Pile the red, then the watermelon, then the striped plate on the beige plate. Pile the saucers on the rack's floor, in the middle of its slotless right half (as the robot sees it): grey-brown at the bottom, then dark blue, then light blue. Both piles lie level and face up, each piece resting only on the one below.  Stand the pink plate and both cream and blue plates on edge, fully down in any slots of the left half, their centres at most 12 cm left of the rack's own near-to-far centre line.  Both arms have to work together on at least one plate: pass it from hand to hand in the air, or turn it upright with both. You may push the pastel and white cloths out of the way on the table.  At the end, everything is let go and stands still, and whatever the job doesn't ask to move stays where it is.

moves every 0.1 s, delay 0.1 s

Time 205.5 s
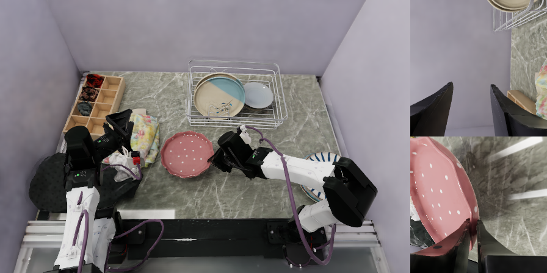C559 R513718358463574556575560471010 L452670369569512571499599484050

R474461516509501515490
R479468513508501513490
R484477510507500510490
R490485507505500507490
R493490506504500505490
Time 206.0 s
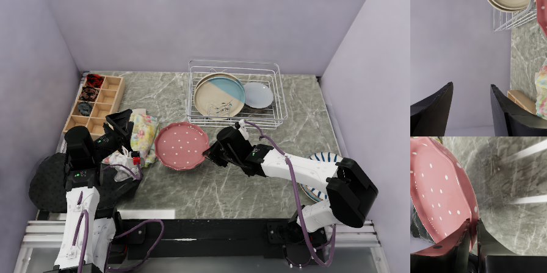C559 R508710362456566561568569474010 L452670369569512571499599484050

R495493504503500503490
R497496503
R499498501
hold
hold
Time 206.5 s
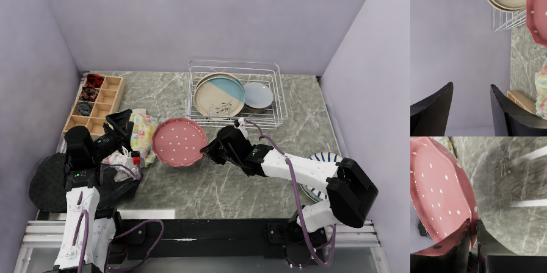C559 R506708363454563563566572476010 L452670369569512571499599484050

R501502499
R501502499
R501502499
R501502500
R501502500
R501502500
hold
R506501495496497495490
R511500491493494490490
R516495490491490485490
R518491489490486482490
R522489492490483480490
R526492494490481477490
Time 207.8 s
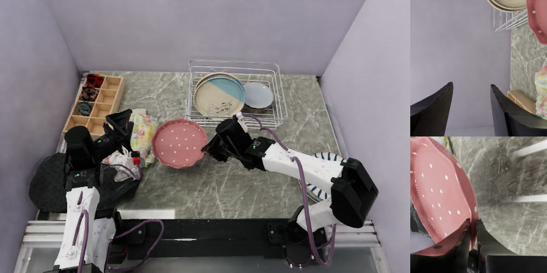C559 R508702363456570557575563480010 L452670369569512571499599484050

R527497496490478475490
R526503496489476473490
R524511496489475472490
R524515495489474471490
R524515495490474472490
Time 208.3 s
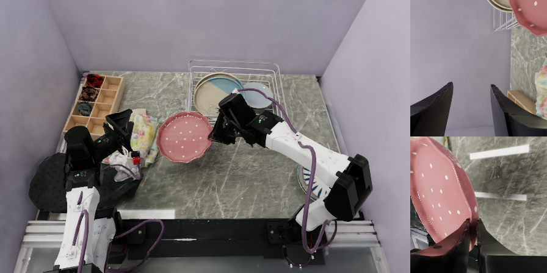C559 R513691368461578550589545499010 L452670369569512571499599484050

R523513496491473473490
R523512498493473475490
R523512498493473476490
R522512498494473476490
R521512499494472476490
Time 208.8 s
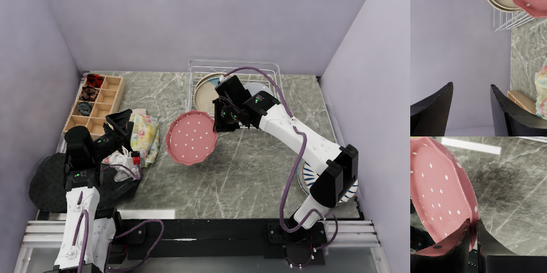C559 R516686374467583546594523526010 L452670369569512571499599484050

R520512499494472476490
R521512500495472476490
R522512501496473477490
R522511502497473477490
R522510503498473477490
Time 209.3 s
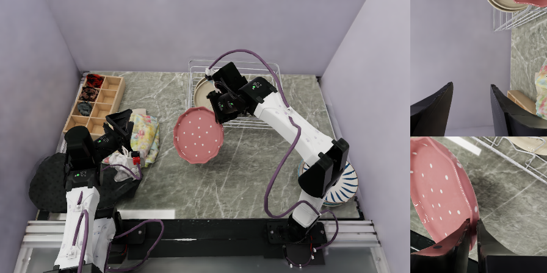C559 R518681379469584545584502554010 L452670369569512571499599484050

R521509505499473477490
R520508506500474477490
R520508507500474477490
R519507509501474477490
R518507510502474477490
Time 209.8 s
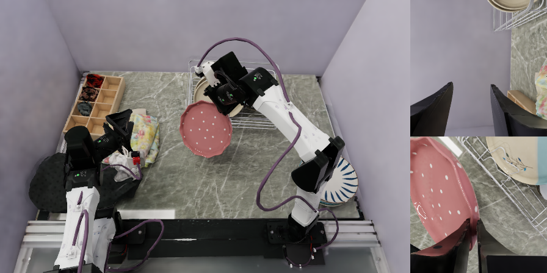C559 R518674385468582548567483573010 L452670369569512571499599484050

R517506512503475477490
R516505514504475478490
R515503517506476479490
R514501519507476479490
R511499523509477480490
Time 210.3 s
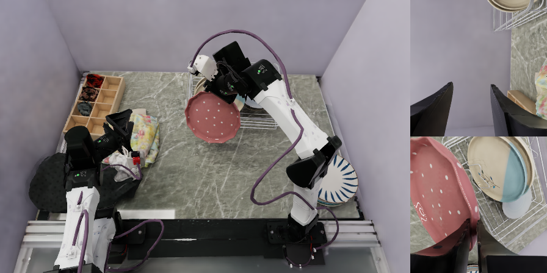C559 R519665393466577554539459582010 L452670369569512571499599484050

R507496527511477481490
R506496531512479482490
R503495535514480484490
R500497538514482486490
R498498539514484488490
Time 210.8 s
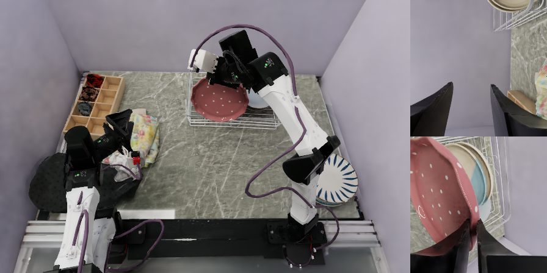C559 R520654403462567563516437576010 L452670369569512571499599484050

R497503538512487489490
R496506537510489491490
R497515531505492492490
R499523526501494493490
R500525518498496494490
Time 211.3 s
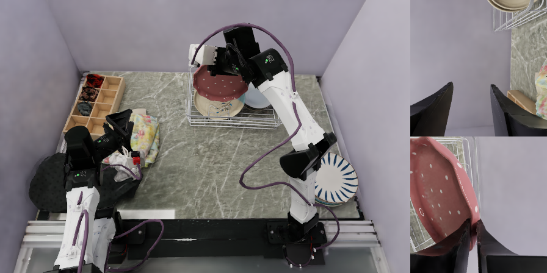C559 R519650414460560569506426567010 L452670369569512571499599484050

R500524512497496494490
R500524509496497494490
R500525508496497494490
R500526508495497494490
R500525508495497494490
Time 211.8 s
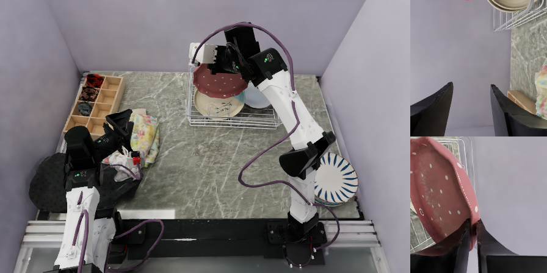C559 R519650415459559570506425566010 L452670369569512571499599484050

R501525507495498494490
R502520505496498495490
R503510500498499497490
R503502496
R502498495
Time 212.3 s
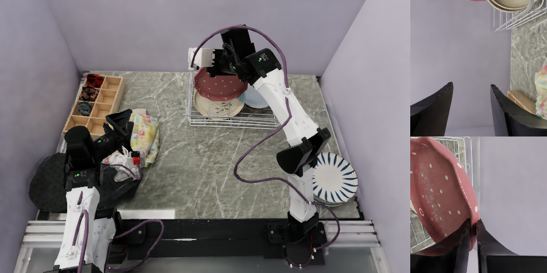C559 R519658418461564566500428569010 L452670369569512571499599484050

R501493496
R501491496
R502491496
R502491496
R502491496
R501491496
R501492496
R501495497
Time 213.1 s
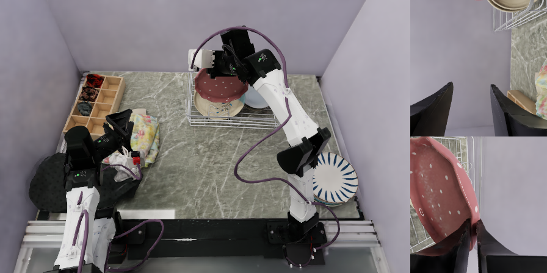C559 R519657418461564566500428569010 L452670369569512571499599484050

R500498498
hold
R499504500
R499504501
R499504501
R499504501
R499504501
R499504502
R499504502
R499503501
R497507505501500501490
R496511509503500503490
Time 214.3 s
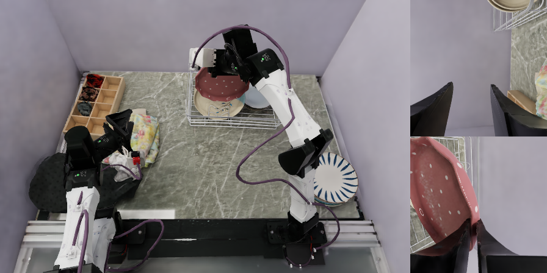C559 R520656417460563567500427569010 L452670369569512571499599484050

R497520509502500503490
R499518506502500503490
R500506505504500504490
R502497506505500505490
R503493505505500505490
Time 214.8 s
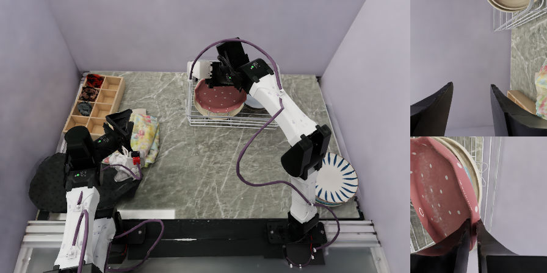C559 R519671418462568563497432573010 L452670369569512571499599484050

R504498503503500504490
R503497503503501503490
R503494502503501503490
R503489502503501503490
R503487502503501503490
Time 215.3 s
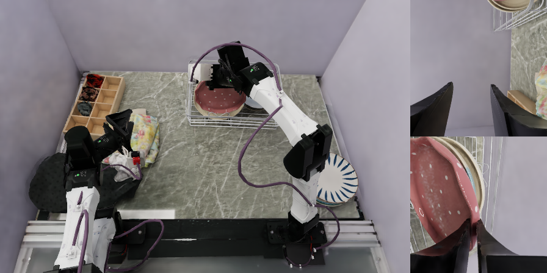C559 R519674418462568563498432573010 L452670369569512571499599484050

R503487501503500503490
R503487501503500503490
R503487501503500503490
R502489501503500502490
R501493501
hold
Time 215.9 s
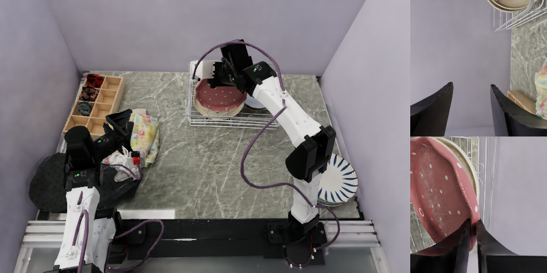C559 R520670418460565565500430571010 L452670369569512571499599484050

R499505501
R499506501
R499505501
R499504501
R499504501
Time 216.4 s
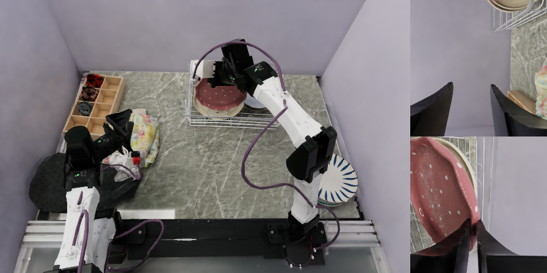C559 R520669418460565565500429571010 L452670369569512571499599484050

R499504501
R499504501
R499504501
R499503501
R499506502500500500490
R499508503500500501490
R499513503
R499514502
R500514502
R500511502500501502490
R500509501
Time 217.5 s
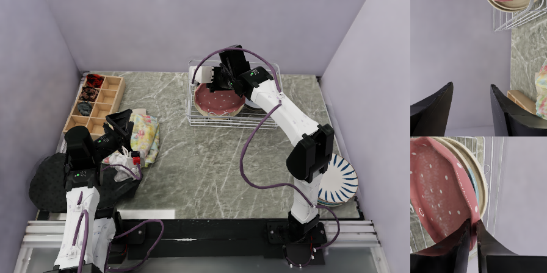C559 R519679419461567563499431573010 L452670369569512571499599484050

R500507501501501503490
R500509501501501503490
R501510500
R501511499501501503490
R503515498500501501490
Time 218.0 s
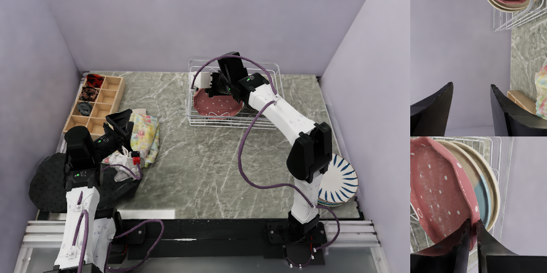C559 R518684419458566562500432573010 L452670369569512571499599484050

R506518498
R507521498497502498490
R509520497497502497490
R507513499498502498491
R505509499
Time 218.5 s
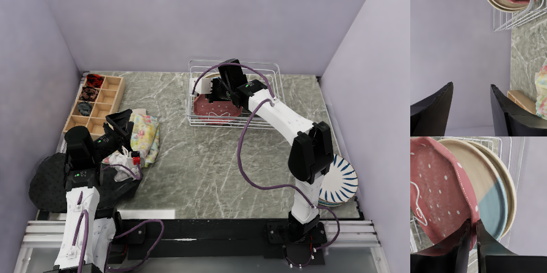C559 R519691418459568561500433574010 L452670369569512571499599484050

R504507498
R503507497
R503507497
R503507497
R502507497
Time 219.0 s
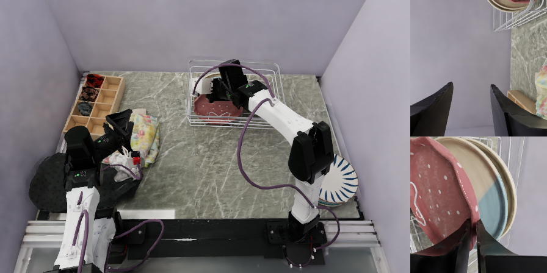C559 R519691418459567562501433574010 L452670369569512571499599484050

R502506497
R502506497
R502506497
R501506497
R501506497
R502506497
R502506497
R501506497
R501506497
R500504497
R499502497
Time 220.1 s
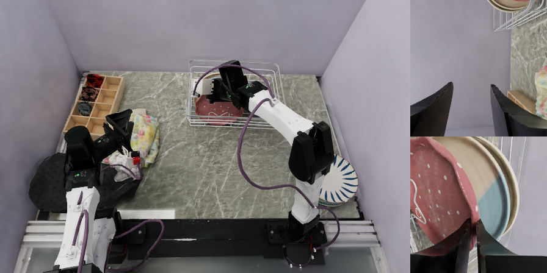C559 R520692418460568562501433574010 L452670369569512571499599484050

R498503497
R498503497
R499502497
R499502498
R499502498
R499502498
R500502498
R500502498
R499502498
R499503498499500500514
R500503498499500500509
R500502496499500500518
R500499498501500500508
R500494494501500500513
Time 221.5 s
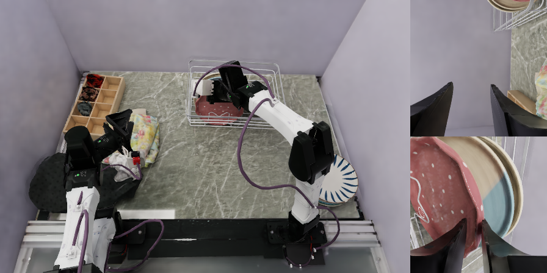C559 R521693417460569560500434575024 L452670369569512571499599484050

R500487491502501500506
R500478485502501500510
R500468480503501500506
R503457470503502500505
R505448463504503500500
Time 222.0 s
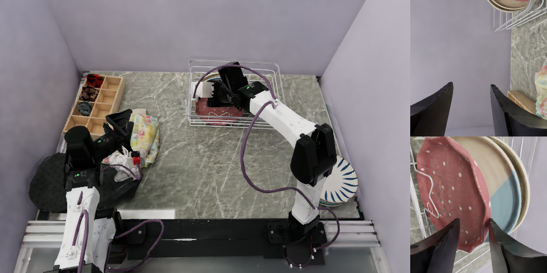C559 R520690411460572557499438578039 L452670369569512571499599484050

R510452454506504501500
R514460449507505501500
R516478451507505501500
R515491458506504501500
R511499471505504500500
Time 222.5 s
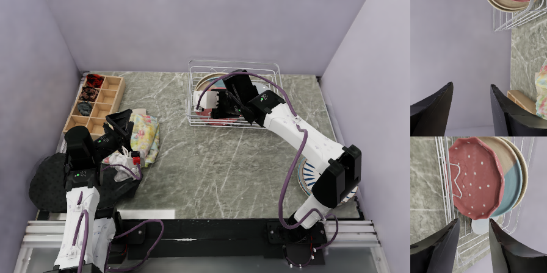C559 R523680391459571557499437578039 L452670369569512571499599484050

R508501480505503500500
R503494493507503501500
R501491501508503502500
R499487508508503502500
R498486510508503502500
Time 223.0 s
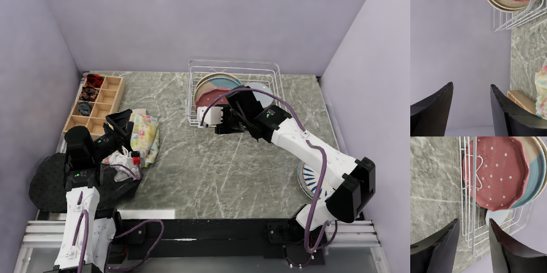C559 R526683381460574555497439579039 L452670369569512571499599484050

R498486510508503503500
R497486510508503503500
R497486510508502503500
R497488507506501502500
R498492505504501502500
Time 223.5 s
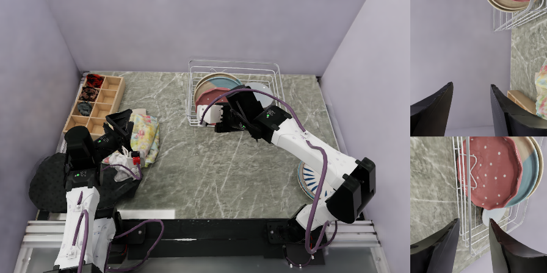C559 R526681383461570560500435576039 L452670369569512571499599484050

R499496502
R499498501
hold
hold
hold
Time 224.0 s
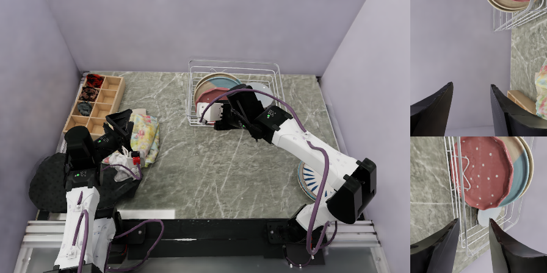C559 R526680384460568561501433575039 L452670369569512571499599484050

hold
hold
hold
hold
hold
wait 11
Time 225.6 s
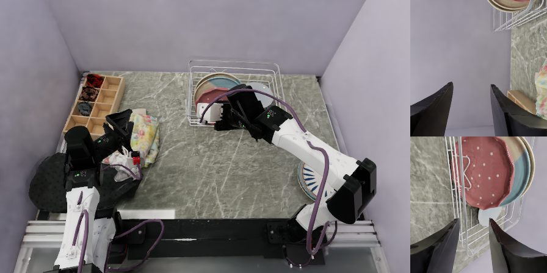C559 R526680384460568561501434575039 L452670369569512571499599484050

done
